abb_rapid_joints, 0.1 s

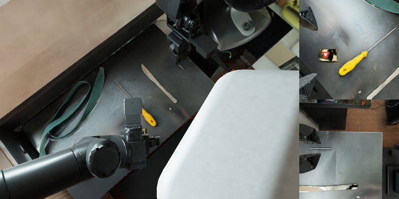R joints 66 -155 -17 -89 15 -35 19, 358 -269 54, -17 0 -99, 0 100 0, 18. L joints 88 150 50 -128 129 13 56, 242 46 62, 15 -13 -98, -64 -77 0, 92. Camera 166 58 877, 18 -16 -97, -66 -75 0
T_ROB_R: MoveAbsJ [66.5,-155.3,-16.8,-89.1,15.2,-35.2,18.7], vmax, fine, tool0;
T_ROB_R: g_MoveTo 18.3;
T_ROB_L: MoveAbsJ [88.3,149.7,49.7,-127.8,129.0,12.5,56.0], vmax, fine, tool0;
T_ROB_L: g_MoveTo 92.4;

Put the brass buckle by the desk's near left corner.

T_ROB_R: g_MoveTo 18.9;
T_ROB_L: MoveAbsJ [89.1,151.4,49.9,-127.3,130.5,11.8,56.8], vmax, fine, tool0;
